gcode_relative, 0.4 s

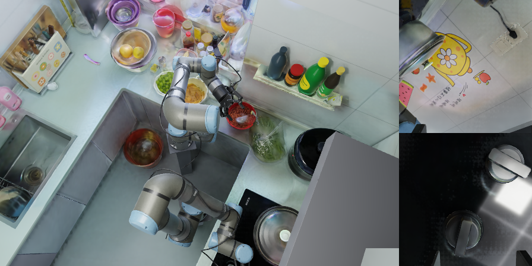R 170 -475 82, 0 0 -100, -99 12 0, 66. L 307 169 329, 39 -92 0, 68 29 67, 88. Camera -15 -418 1824, 7 33 -94, 98 -20 0

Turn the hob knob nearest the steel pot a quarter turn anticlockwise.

T1 G91 G1 X-4.0 Y1.1 Z10.6 A0.0 B0.0 C0.0 S65.9
